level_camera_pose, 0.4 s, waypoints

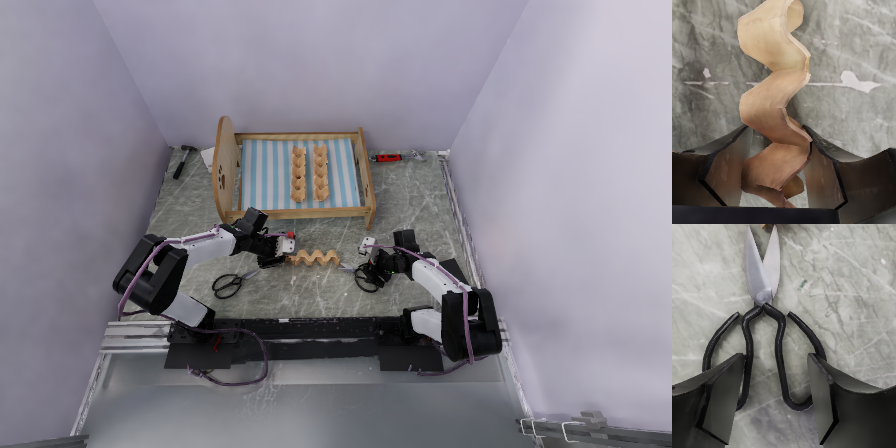R 170 955 385, -65 73 23, 34 1 94, 54. L -123 948 422, 66 75 7, 1 8 -100, 43. Camera 974, 5 86 51, 100 -6 0
R542739346435573523534501594054 L469737356566575507501508400043

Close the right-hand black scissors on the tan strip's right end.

R543739346433572520530502596054 L467736357566575504501504400040
